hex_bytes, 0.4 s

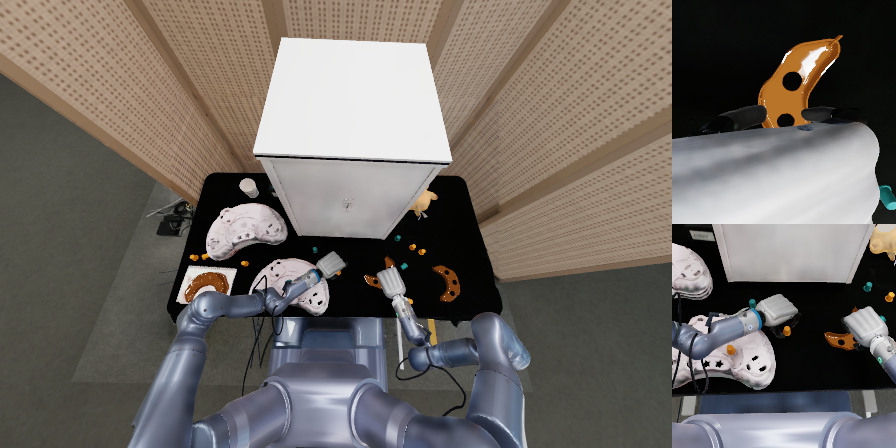R 213 866 90, -1 100 4, -33 -4 94, 33, tips 5 100 112, -7 129 139, -14 88 86, -30 82 72, -47 87 67. L 24 885 129, 25 94 -23, 67 0 75, 33, tips -14 105 116, -4 132 140, 8 84 88, 24 83 75, 41 91 65. Camera 901, 2 93 37, 100 -2 0

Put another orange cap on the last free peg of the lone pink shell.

80080080080080080099E8008008008008008008008008008008008008008008008038047FC8047F87FCFFF7FD8237AC80B79F7E5800800800800800800800800800
